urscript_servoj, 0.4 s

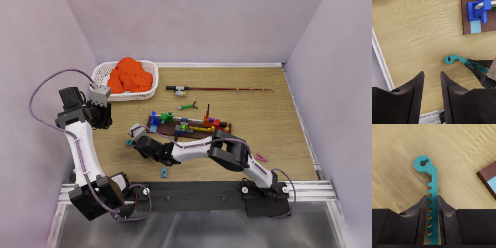R joints 75 132 88 12 22 14, 205 257 38, 56 67 -50, 76 -65 -2, 15. L joints 25 63 65 -58 25 33, 249 362 211, 63 -18 -76, -27 -96 0, 26. Camera -183 49 938, 49 -1 -87, -1 -100 1
servoj([1.3100, 2.3010, 1.5399, 0.2012, 0.3781, 0.2364]) # right
rq_move(210) # right
servoj([0.4328, 1.0984, 1.1346, -1.0162, 0.4419, 0.5732]) # left
rq_move(177) # left

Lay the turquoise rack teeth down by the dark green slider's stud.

servoj([1.3251, 2.2379, 1.5463, 0.0924, 0.4006, 0.1702]) # right
rq_move(255) # right
rq_move(174) # left
